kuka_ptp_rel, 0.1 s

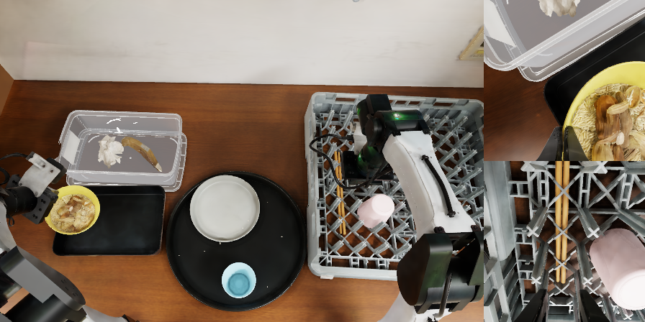R joints 4 110 98 -78 1 6, 364 -223 155, 1 -1 -100, -4 -100 1, 22. L joints 47 104 82 -52 25 74, 320 488 143, 48 -12 -87, -49 -86 -15, 4. Camera 35 39 913, 44 1 -90, 2 -100 0

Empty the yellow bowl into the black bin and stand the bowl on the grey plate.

R: GRIP(22.3)
L: PTP_REL {A1 0.15, A2 0.41, A3 0.53, A4 -0.21, A5 -0.05, A6 0.21}
L: GRIP(0.0)
